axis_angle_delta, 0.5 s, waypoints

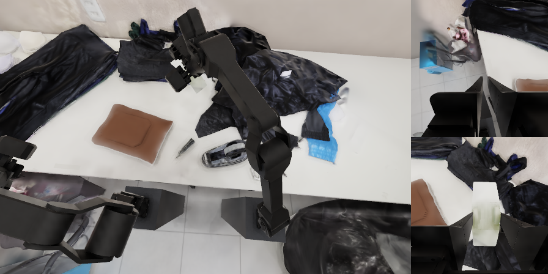R 461 88 205, 50 36 -79, 72 -68 14, 43. L 52 493 229, 10 49 -87, 98 -19 0, 9. Camera 39 -2 667, 36 2 -93, 9 -100 1

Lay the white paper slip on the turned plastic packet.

right position: -15.2 20.7 -5.5; rotation: 0.09 -0.10 0.99 23.9; gripper: 0.0
left position: 0.0 0.0 0.0; rotation: -0.07 0.18 0.98 0.3; gripper: 0.9
